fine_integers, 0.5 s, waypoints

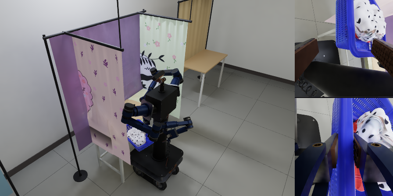R 44 122 94, -44 59 -68, 18 80 57, 17. L -178 179 125, 74 32 -59, 66 -15 74, 75. Camera -1039 1511 1625, 51 -66 -55, -79 -61 0
4402,12210,9421,-397,-24960,-8644,1722,-17813,17909,12494,18028,17963,12016,7516

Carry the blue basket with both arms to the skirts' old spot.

4399,12201,9415,-378,-24964,-8649,0,-15792,17680,12845,17267,18460,12292,7516
